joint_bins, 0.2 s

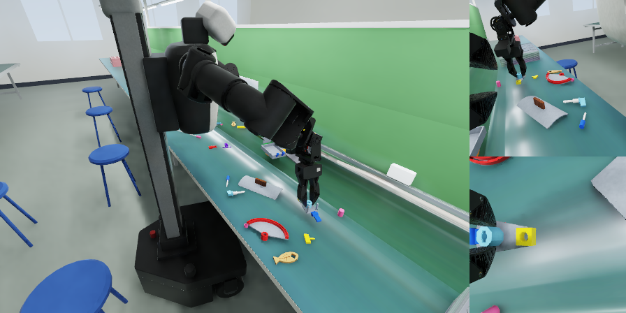R joints 108 -110 -77 -119 17 53 68, 362 -417 64, 2 -28 -96, 100 5 0, 24. L joints 73 99 46 -126 -46 -35 13, 253 75 241, -3 -91 -40, 12 40 -91, 27. Camera -78 -940 647, 23 83 -51, 96 -27 0

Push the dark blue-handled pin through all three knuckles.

128 128 128 128 128 128 128 32 143 145 127 140 150 128 126 73
